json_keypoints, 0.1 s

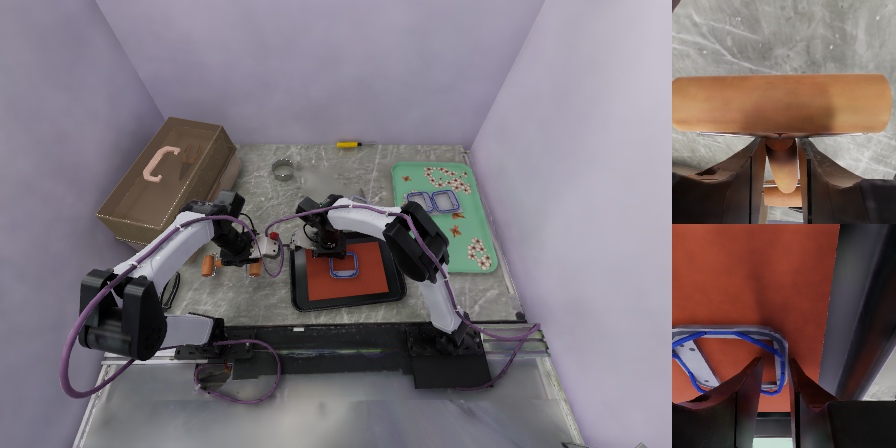R 264 -31 19, -1 0 -100, 100 3 -1, 22. L 216 250 91, 0 -26 -97, -100 -4 0, 23. Camera -120 9 862, 50 -3 -86, -2 -100 2
{"right": {"points": [265.1, -31.2, 138.6, 242.5, -32.0, 18.8, 284.8, -30.7, 18.3]}, "left": {"points": [215.6, 280.9, 207.0, 194.8, 248.9, 91.3, 237.4, 250.5, 91.1]}}

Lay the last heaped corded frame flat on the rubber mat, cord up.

{"right": {"points": [273.6, -40.9, 177.5, 251.5, -35.5, 57.7, 294.5, -35.4, 57.5]}, "left": {"points": [215.6, 280.9, 206.9, 206.1, 249.2, 91.1, 226.1, 249.9, 91.0]}}
